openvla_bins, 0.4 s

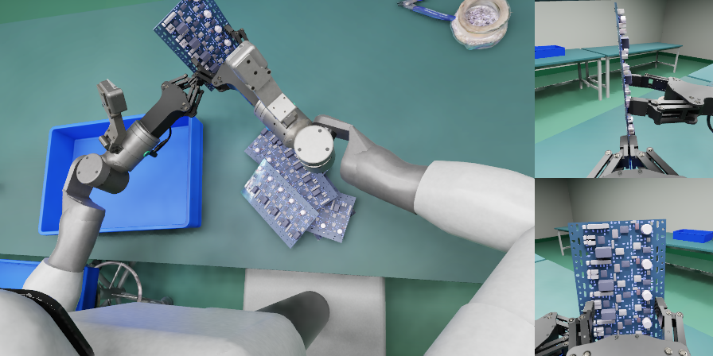R -92 -224 653, -65 -71 26, 73 -68 -5, 71. L -122 -187 699, 70 -71 -3, 63 64 -45, 2. Camera 852, -26 -21 -94

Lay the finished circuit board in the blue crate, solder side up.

135 135 122 128 128 128 255 116 116 138 128 127 129 0
